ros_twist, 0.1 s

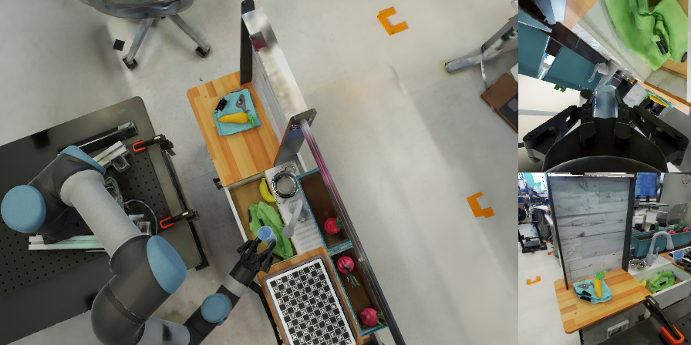R 565 -277 97, 82 57 -2, -49 69 -53, 40. Camera 533 -297 1481, 6 17 -98, 94 -33 0

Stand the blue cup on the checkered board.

twist: {linear: {x: 0.002, y: -0.007, z: -0.002}, angular: {x: 0.03, y: 0.02, z: -0.02}}
gripper: {position: 0.000}
